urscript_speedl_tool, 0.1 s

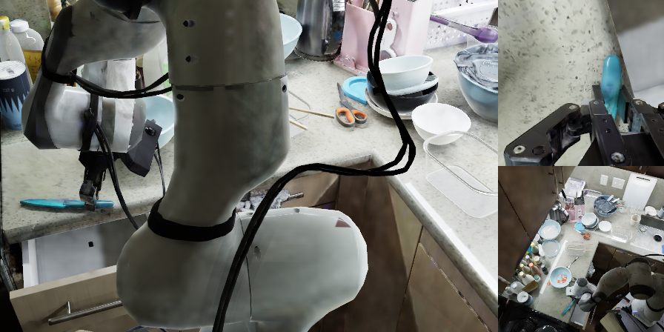R -311 769 838, -26 96 2, -6 0 -100, 20. Camera 784, 0 63 78, 100 0 0

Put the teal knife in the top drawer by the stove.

speedl(in_tool([0.000, 0.000, 0.000, 0.00, 0.00, 0.00]), a=5)
rq_move(255)
